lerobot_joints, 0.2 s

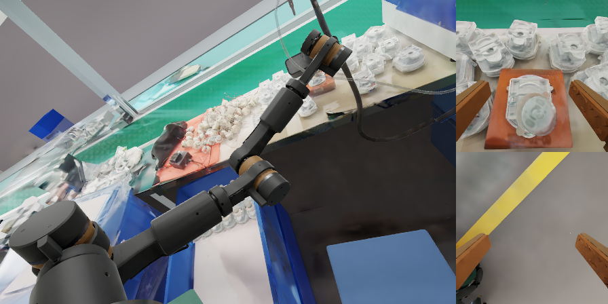R joints 116 -88 73 77 -10 -51 -159, 358 -433 -393, 24 -3 -97, 0 -100 4, 72. L joints -19 98 -74 -39 29 79 -57, 901 494 89, 57 51 -65, 67 -74 0, 63. Base. Head 53 59. Camera 332 36 511, 24 76 -61, 61 -60 -51
{"right_j1.pos": 116.4, "right_j2.pos": -87.9, "right_j3.pos": 73.3, "right_j4.pos": 77.4, "right_j5.pos": -10.0, "right_j6.pos": -51.0, "right_j7.pos": -158.6, "right_grip.pos": 100, "left_j1.pos": -18.9, "left_j2.pos": 97.9, "left_j3.pos": -73.7, "left_j4.pos": -38.7, "left_j5.pos": 28.5, "left_j6.pos": 79.1, "left_j7.pos": -56.7, "left_grip.pos": 87, "forward.pos": 0.0, "left.pos": 0.0, "turn_left.pos": 0.0, "pan.pos": 52.7, "tilt.pos": 58.5}

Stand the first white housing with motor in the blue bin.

{"right_j1.pos": 116.4, "right_j2.pos": -87.9, "right_j3.pos": 73.3, "right_j4.pos": 77.4, "right_j5.pos": -10.0, "right_j6.pos": -51.0, "right_j7.pos": -158.6, "right_grip.pos": 100, "left_j1.pos": -23.1, "left_j2.pos": 97.9, "left_j3.pos": -75.6, "left_j4.pos": -34.8, "left_j5.pos": 25.3, "left_j6.pos": 80.5, "left_j7.pos": -54.7, "left_grip.pos": 86, "forward.pos": 0.0, "left.pos": 0.0, "turn_left.pos": 0.0, "pan.pos": 52.7, "tilt.pos": 58.5}
